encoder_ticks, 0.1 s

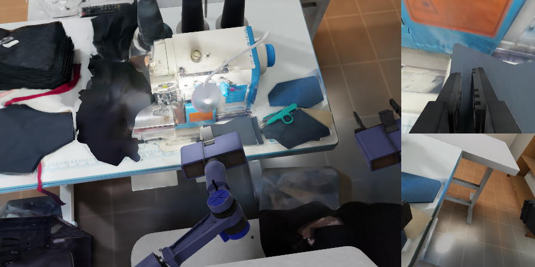R joints -127 67 108 -136 22 35 -10, 449 -427 138, 92 0 -39, 12 -95 28, 82. L joints 76 116 -34 -63 47 66 -79, 480 -28 38, 77 -4 -64, 9 -98 18, 8. Camera 90 46 998, 38 -5 -92, -13 -99 0
609,2807,3282,499,2301,2448,1938,82,2914,3365,1660,1327,2578,2801,1153,8

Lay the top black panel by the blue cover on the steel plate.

607,2811,3279,501,2298,2446,1938,82,2914,3363,1659,1328,2576,2797,1154,0
